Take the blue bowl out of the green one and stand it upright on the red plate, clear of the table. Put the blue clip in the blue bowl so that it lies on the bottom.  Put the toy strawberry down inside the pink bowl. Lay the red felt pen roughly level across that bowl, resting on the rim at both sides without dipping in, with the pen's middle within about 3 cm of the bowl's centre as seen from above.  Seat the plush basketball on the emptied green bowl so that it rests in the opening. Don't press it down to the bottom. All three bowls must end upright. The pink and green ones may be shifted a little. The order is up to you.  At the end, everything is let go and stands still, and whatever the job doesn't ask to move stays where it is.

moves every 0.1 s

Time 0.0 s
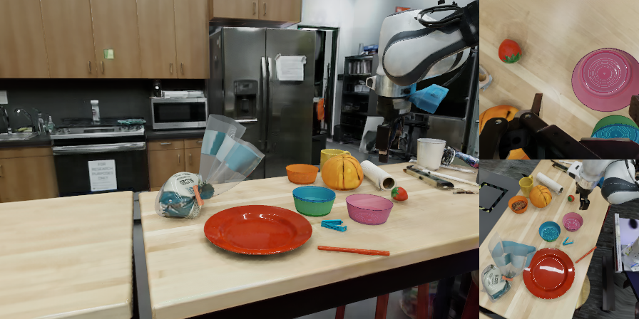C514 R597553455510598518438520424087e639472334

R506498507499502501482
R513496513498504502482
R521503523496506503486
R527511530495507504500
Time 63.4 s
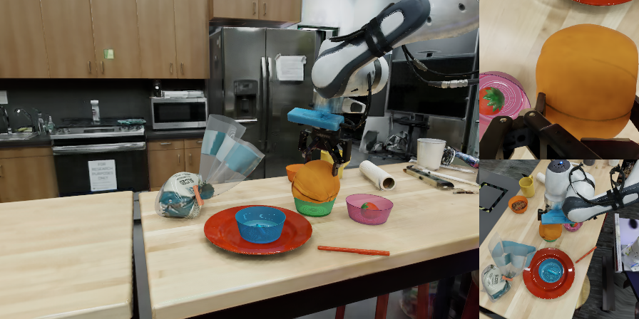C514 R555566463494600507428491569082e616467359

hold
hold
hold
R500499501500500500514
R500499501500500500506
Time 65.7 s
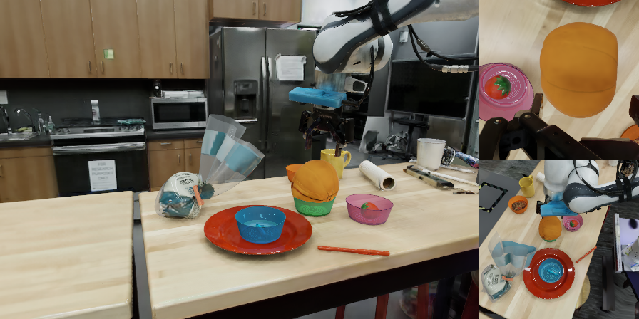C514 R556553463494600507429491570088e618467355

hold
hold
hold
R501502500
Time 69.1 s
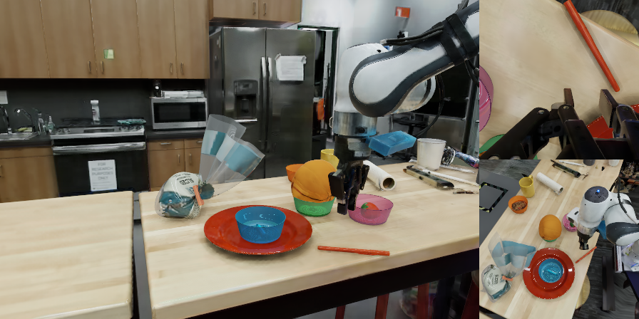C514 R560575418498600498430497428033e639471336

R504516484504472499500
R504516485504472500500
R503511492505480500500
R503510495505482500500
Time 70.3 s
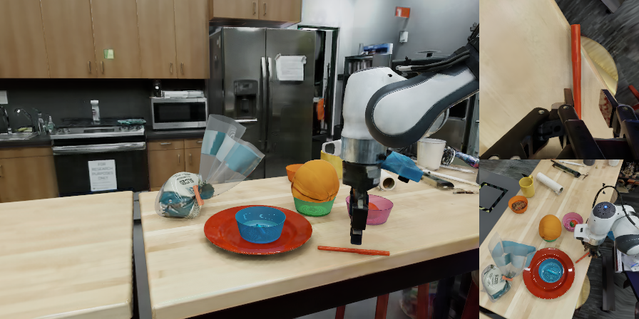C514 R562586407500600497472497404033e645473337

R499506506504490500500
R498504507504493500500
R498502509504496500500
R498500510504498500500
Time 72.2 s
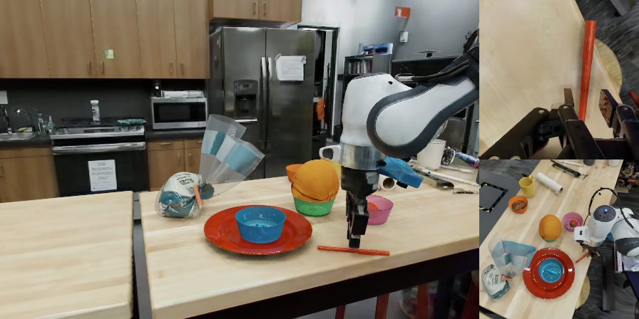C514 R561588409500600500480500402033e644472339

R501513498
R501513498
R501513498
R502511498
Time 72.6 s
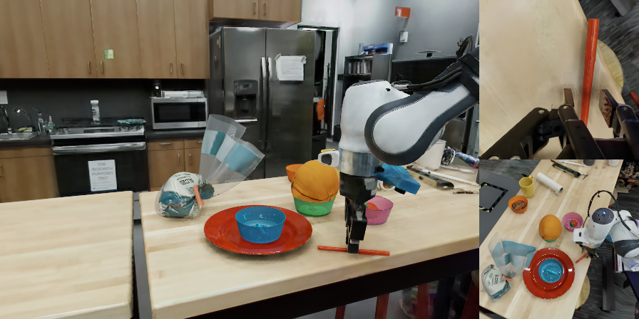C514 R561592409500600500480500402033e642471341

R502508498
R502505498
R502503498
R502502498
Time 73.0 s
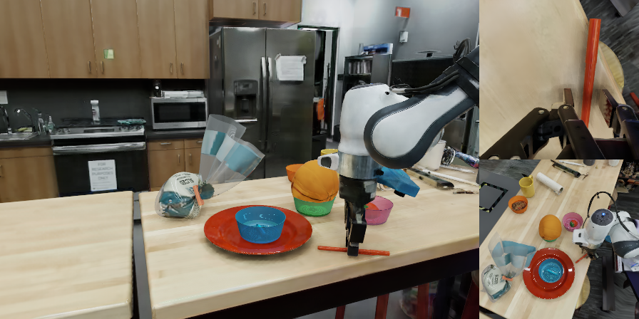C514 R561593409500600500480500402033e641470341

R502502498
R502502498
R502501498
hold
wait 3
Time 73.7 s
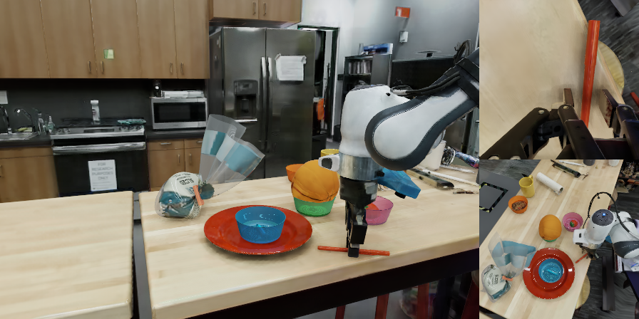C514 R561593409500600500480500402033e641470341

hold
hold
hold
hold
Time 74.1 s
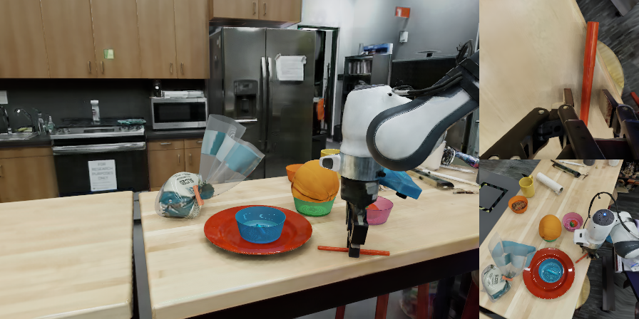C514 R561593409500600500480500402033e642471341

hold
hold
hold
R500500500500500500466
R500500500500500500466
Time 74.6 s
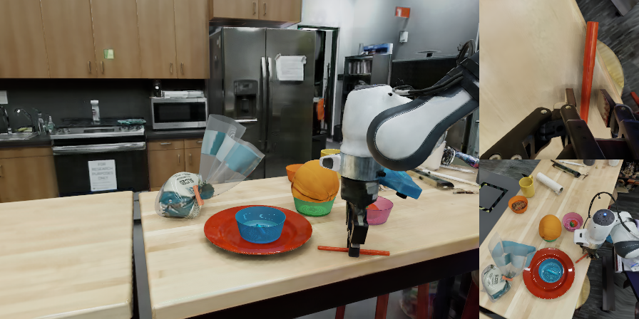C514 R561593408499600501480500402025e642471341

R500500500500500499470
R500501500500501499480
R500501501500501499490
R500500501500500499491
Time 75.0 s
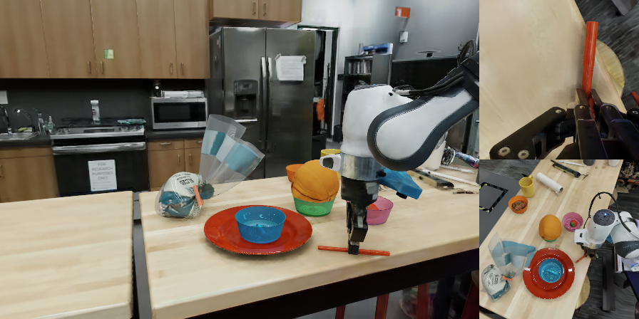C514 R561593408499600501479501402008e642471341

R501487502499502499491
R503473503499503499491
R514466510499506499491
R523462519500509500491
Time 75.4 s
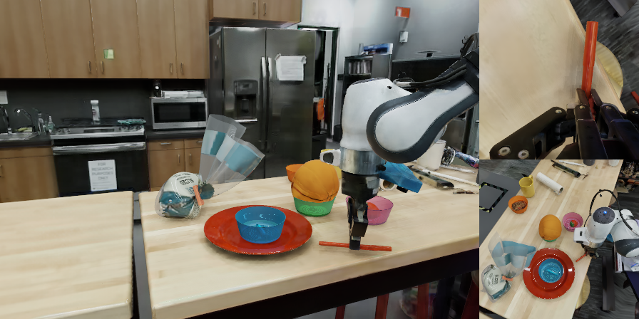C514 R562589409501600500476500403008e644472339

R530465523501510501491
R537471527500511501491
R539477529500512501491
R541480530499512500491
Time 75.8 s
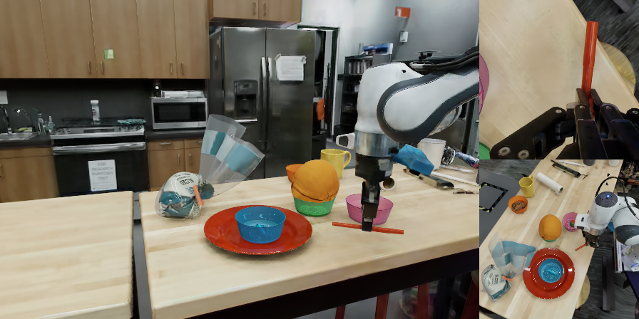C514 R572583417500600501465501406008e647474333

R532484524499509500491
R528485528499508500491
R526484533499508500491
R528483540499509500491
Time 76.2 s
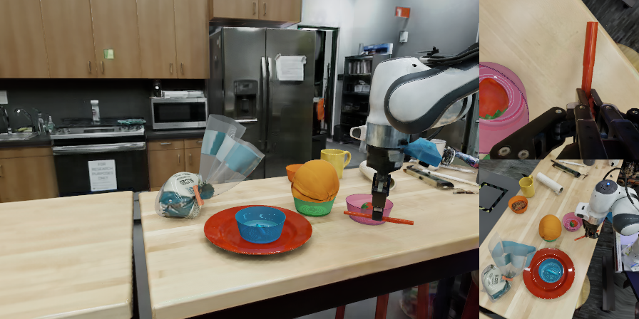C514 R580580424499600502455502411008e647475331

R523486534498508500491
R518487538498508499491
R514488542497508499491
R513488549497509499491
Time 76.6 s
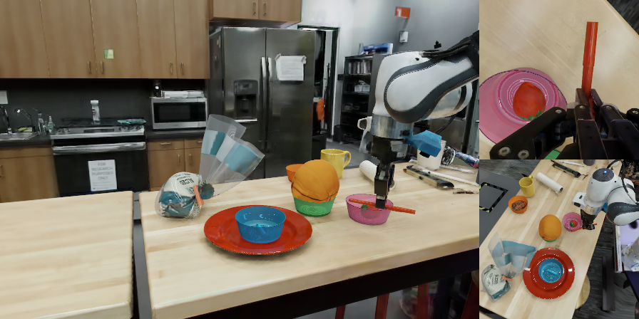C514 R585576434499600503447501415008e643473333

R510490543497507498491
R508495544497508498491
R506498542498508498491
R505499541498508499491
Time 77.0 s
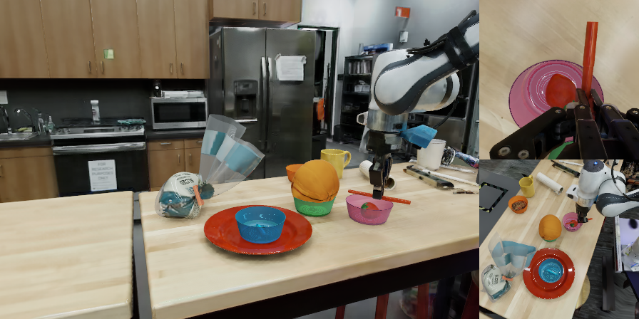C514 R587575444500600501440501420008e638470341

R504499538499507499491
R502499532499506500491
R501504526499505500491
R500507520500504501491
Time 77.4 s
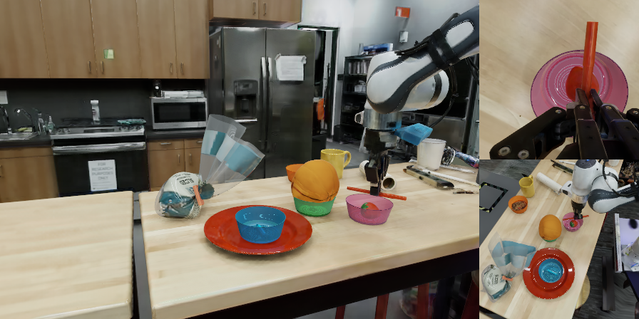C514 R589576450501600500436501423008e634468347

R500509516500503501491
R499509514500503502491
R499508513500503502491
R499508513500503502491
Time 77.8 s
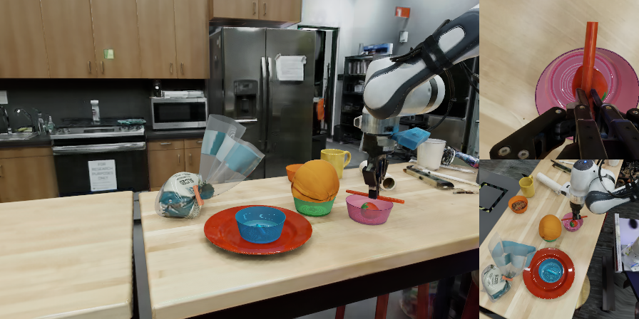C514 R589579452502600500435501424008e632468350

R499508512500503502491
R499506511500503502491
R499503509
R499501508
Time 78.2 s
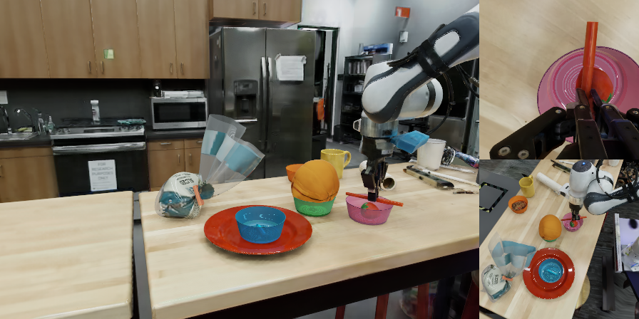C514 R589581453502600500434502425008e631467352

R499499508
R499499508
R499499508
R499499507
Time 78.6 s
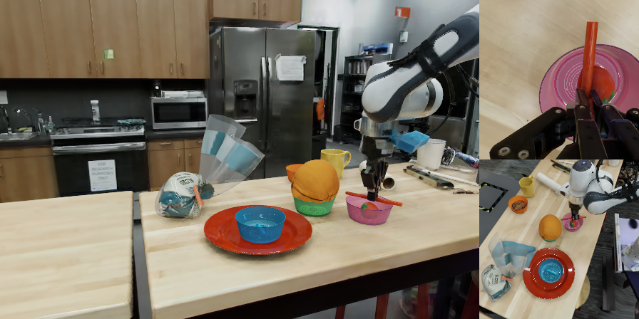C514 R589581454501600501433501426008e631467352

R499499505
R499500503
hold
hold
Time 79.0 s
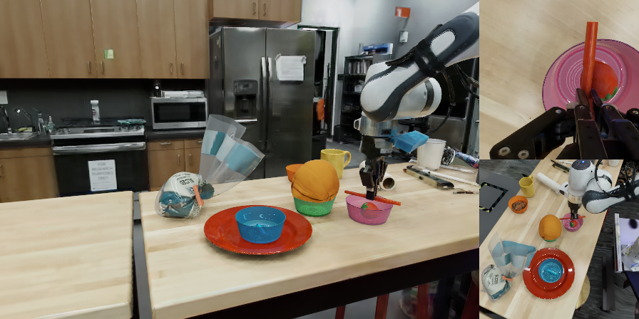C514 R588581455500600500432500427008e630467353

hold
hold
hold
hold
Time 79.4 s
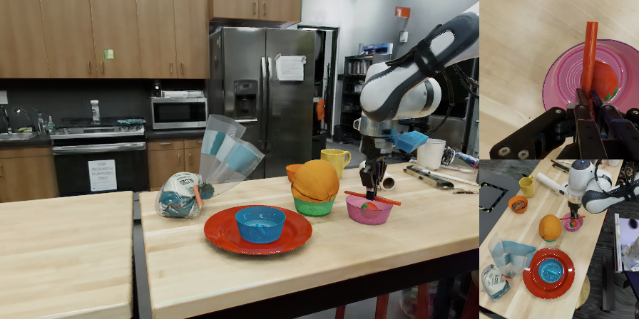C514 R589581455500600500433500426008e630467353

hold
R500499499500500500522
R500499499500500500522
R500499499500500500520
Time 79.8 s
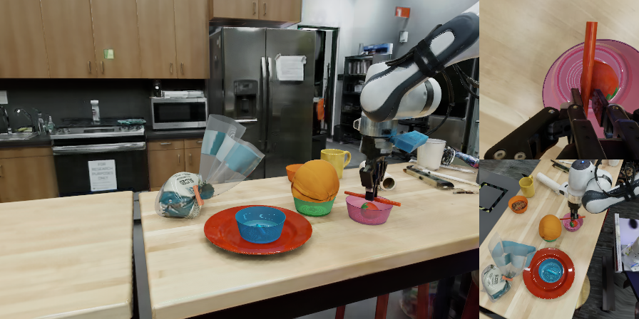C514 R589581455500600500433500426023e630467353

R500499499500500500511
hold
hold
hold
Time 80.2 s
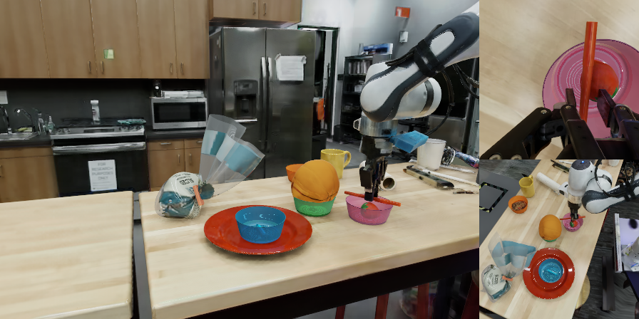C514 R589581455500600500433500426030e630467353

R500487499500500500540
R500474499500500500540
R501455498500500500540
R501441496499500500540
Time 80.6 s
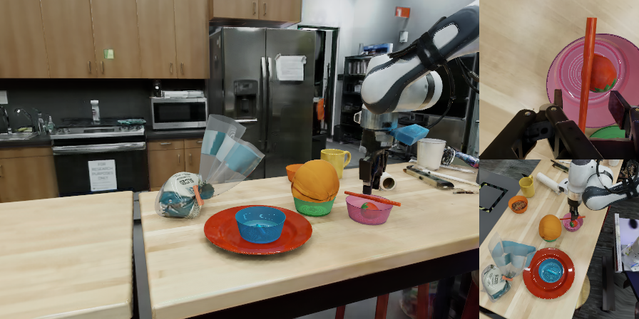C514 R589574457499600501433500426057e631468351

R501437495499499499535
R500439494499499499526
R500459493499499499517
R500478493498500498507
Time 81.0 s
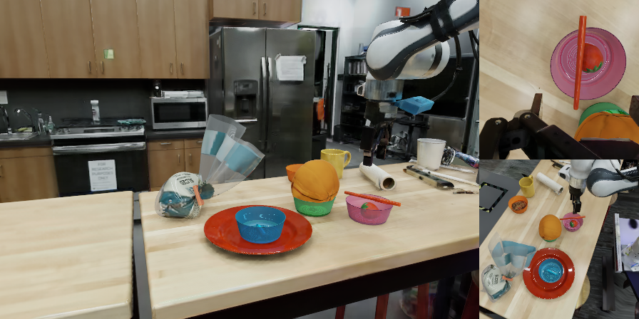C514 R589557457498600503433501426088e635468345

R500493494497500498500
R499500494497500498500
R499502495497500498500
R499501496
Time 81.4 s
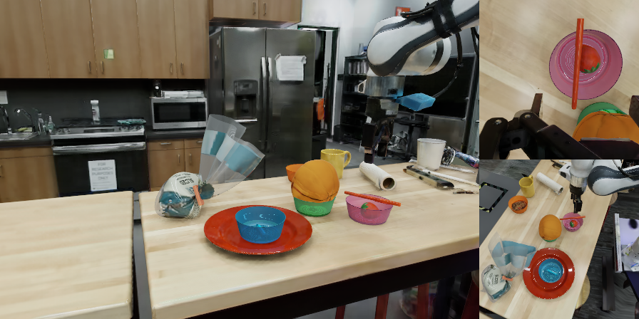C514 R589557456499600502433500426088e635469345

R499501497
hold
hold
hold
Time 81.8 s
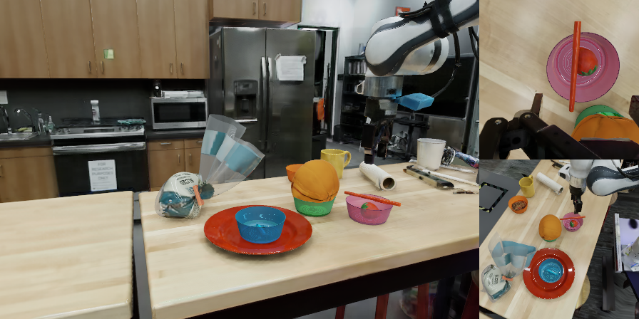C514 R589557455500600500434500425088e634468345

hold
hold
hold
hold
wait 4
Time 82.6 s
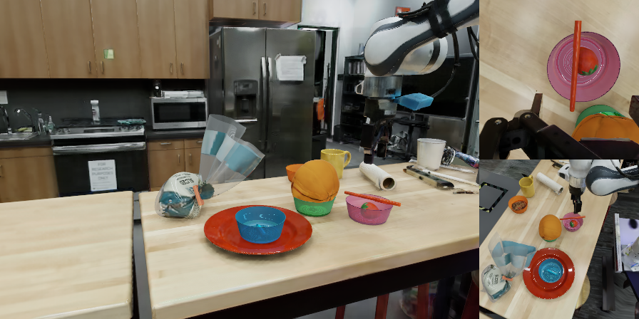C514 R589557455500600500433500425088e634468346

hold
hold
hold
hold
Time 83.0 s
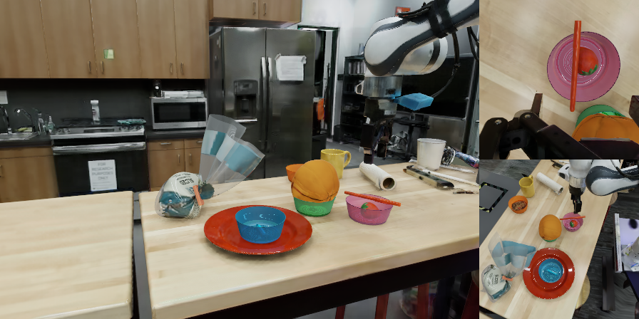C514 R589557455500600500433500426088e634468346

hold
hold
hold
hold
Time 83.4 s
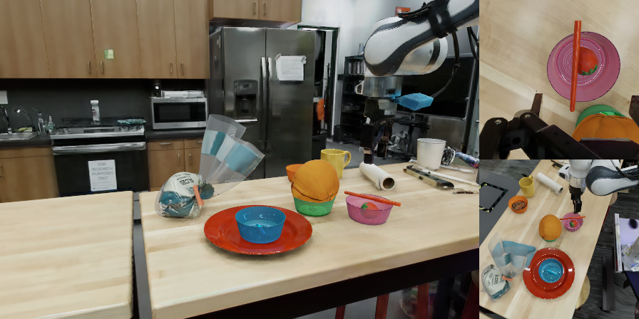C514 R589557455500600500433500426088e634468346

done
